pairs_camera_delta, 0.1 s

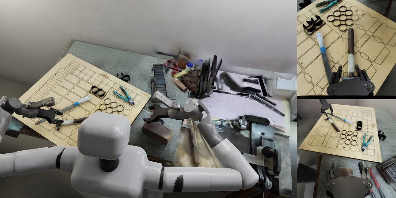R -3 74 1161, -79 7 61, 33 -79 52, 71. L -485 103 1261, 64 26 72, 27 80 -53, 43. Camera 1194, 0 -54 -84

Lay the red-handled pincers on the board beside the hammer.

R: position x=+0 y=+0 z=+0 rotation rx=+0.1 ry=-0.1 rz=+0.0 grip=+1 | L: position x=-16 y=-29 z=-13 rotation rx=+0.4 ry=-5.0 rz=-6.8 grip=+1
